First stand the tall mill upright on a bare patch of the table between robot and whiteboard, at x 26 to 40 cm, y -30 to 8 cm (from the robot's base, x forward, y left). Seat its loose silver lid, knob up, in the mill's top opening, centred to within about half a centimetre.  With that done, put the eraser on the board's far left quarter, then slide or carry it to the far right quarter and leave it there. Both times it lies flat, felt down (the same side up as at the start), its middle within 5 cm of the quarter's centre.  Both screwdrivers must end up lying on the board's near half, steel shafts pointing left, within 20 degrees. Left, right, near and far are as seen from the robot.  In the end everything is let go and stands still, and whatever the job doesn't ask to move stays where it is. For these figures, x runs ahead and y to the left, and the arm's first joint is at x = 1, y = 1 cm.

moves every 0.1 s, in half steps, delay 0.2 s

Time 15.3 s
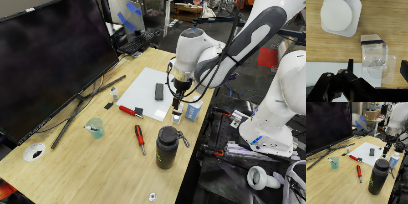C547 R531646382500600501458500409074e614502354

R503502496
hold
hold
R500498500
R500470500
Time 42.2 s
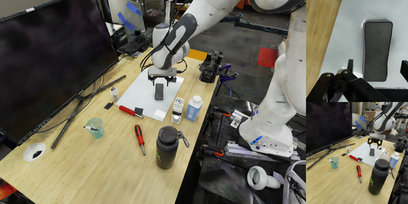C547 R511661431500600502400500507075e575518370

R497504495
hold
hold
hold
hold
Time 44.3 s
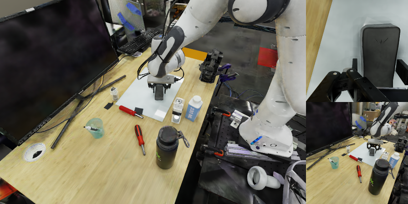C547 R510674431501600499400501508058e566525373

R505502497502500500460
R505502497500500500460
R505502497500500500460
R505502497
R505502497
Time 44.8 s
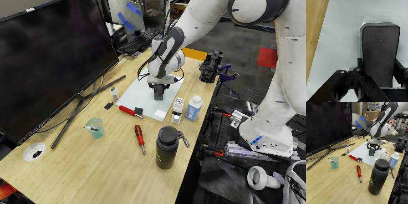C547 R509674431500600500400500508048e566525373

R505500497
R505500497
R505500497
R505500497
R505500497
R505500497
R499472496500490498490
R491444494500480500490
R463438492500470498490
R435438487498464500490
R411450485498462498490
R396466489498462498490
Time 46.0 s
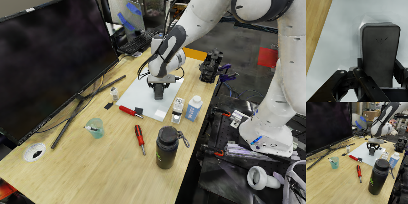C547 R508671430499600501400499499048e567524373

R390478492501462496490
R389488498501460496490
R388496502501460494490
R392500504501462494490
R415502510503472494490
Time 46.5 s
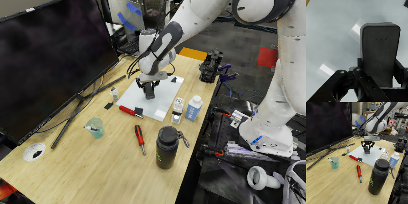C547 R492665425498600499403498476048e566525371

R427508512503476494490
R437512514503478494490
R447512514501482494490
R455516513501484494490
R463520514501484494490
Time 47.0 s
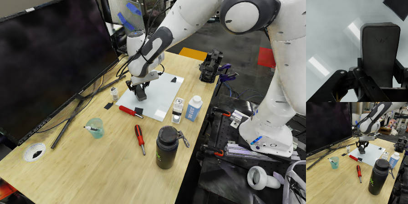C547 R479667423498600499408498461048e560531372

R471518515501486494490
R477518516501488496490
R479516517501488496490
R481512517503490496490
R481512517503492496490
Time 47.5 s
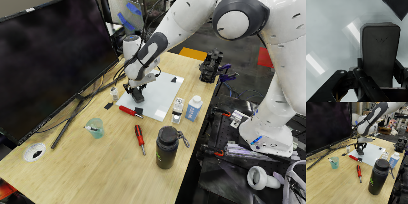C547 R476671422499600499411499454048e557535373

R481512515503494496490
R481508515502494498490
R481502515502496498490
R481500515
R483500515
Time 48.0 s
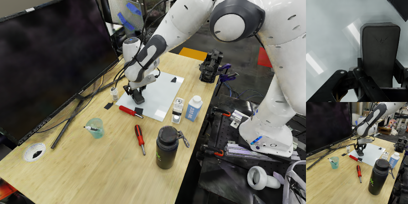C547 R476674422500600499413499452048e556537374

R483500515
R483500515
R486500514502496498523
R490502509502498498523
R495502503500500498523
R500500500500500498517
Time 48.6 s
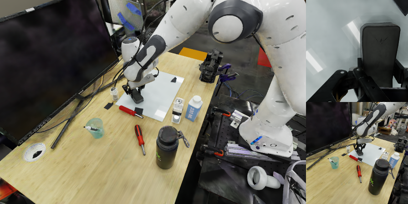C547 R474674424499600500413499450051e556538375

R502496498498502498508
R502494498
R502494498
R502496498
R503498496
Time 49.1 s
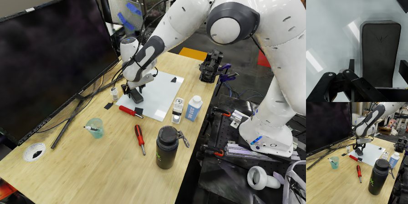C547 R473674425500600500414500449071e555539375

R503498496
R503498496
R503498496
R503498496
R503498496
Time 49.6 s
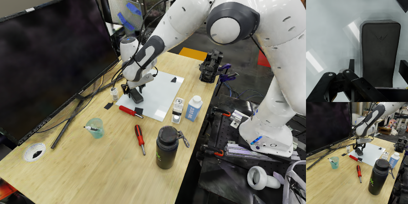C547 R473674425501600500413500450071e555539375

R502496498
R502496498
R502496498
R502496498
R502498498
R504498499
R504498499
R504500499
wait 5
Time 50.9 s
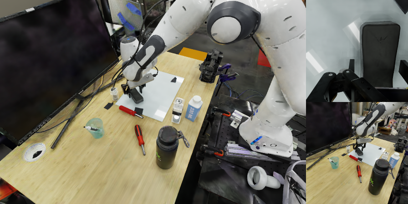C547 R474674424501600499413500450071e555539375

hold
R498500500502498500460
R498500500502498500460
R498500502502498500460
R500500502502500500460
R499500504502500500460
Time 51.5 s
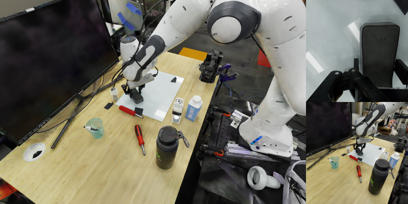C547 R473674424501600499413500450054e555539375

R499502504502500500460
R499500504502500500460
R499500504500500500460
hold
hold
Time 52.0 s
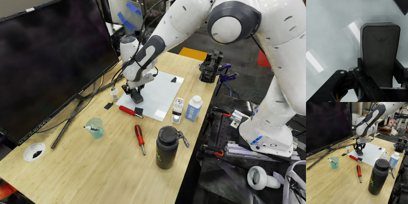C547 R474674424501600500414501450048e555538375

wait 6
R499474504500498502490
R503446509500494502490
R513438531500492500490
R528440549498488500490
R544460566498488498490
R552480576496486497490
R556494578497486495490
R552500576497486495490
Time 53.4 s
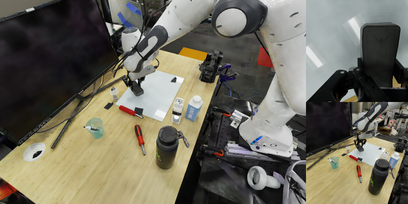C547 R475665433499600502415500447048e559535377

R547502573496486497490
R542502574496484497490
R538502575496484497490
R534502577496484497490
R530504578496486497490
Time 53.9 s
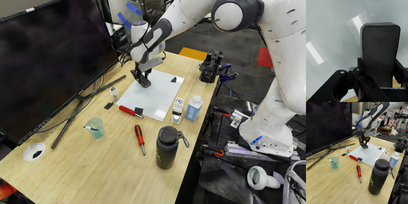C547 R485664449499600502418501442048e562535383

R524510575496486497490
R513512555494488497490
R505524543494488499490
R500532535496490499490
R498532526496490499490
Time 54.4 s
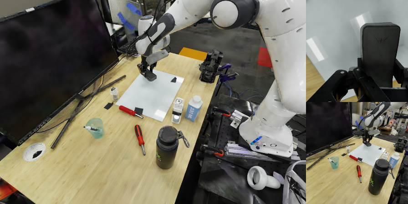C547 R492664462500600502422501438048e564536389

R495536519496492499490
R491534515496492499490
R490532513498492500490
R488532512498492502490
R488530510498492502490
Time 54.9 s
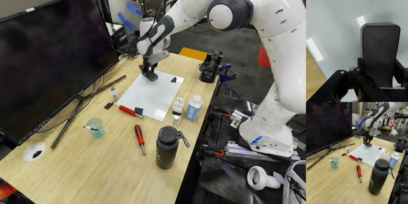C547 R494668466501600501423501436048e564539392

R488528510498494502490
R486528512500494502490
R486528512
R484522510499494504490
R486518512
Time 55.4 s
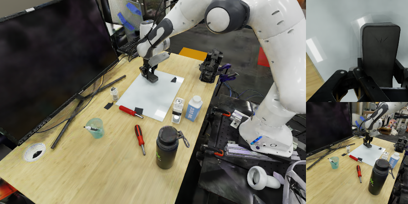C547 R495671466502600500424501435048e563541393

R486514512
R486512512
R486512510
R484512510
R488512508
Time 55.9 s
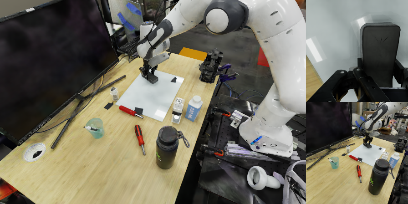C547 R494672466502600500425501434048e562542394

R491510507
R495506503
hold
hold
hold
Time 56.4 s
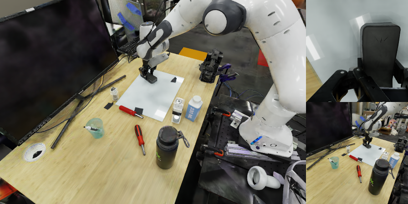C547 R493674467500600500426500433048e562544395

hold
R500500498500502500523
R500500498500502500523
R500500498500502500523
R500498498500502500517
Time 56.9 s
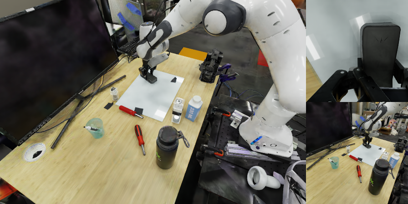C547 R493674467500600500426500433051e562544395

R500496498500502500508
R500496498
R500496498
R500496498
R500496498
R500496498
R500496498
R500496500
R500496500
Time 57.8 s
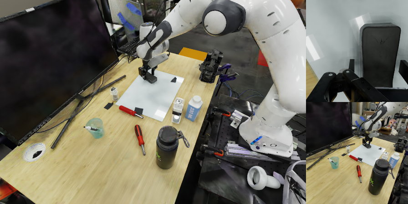C547 R493674467500600500426500433071e562544395

R502496500
R502468498500496498500
R502440498500494498500
R499420482500490498500
R502412466499488496500
R502428438497486493500
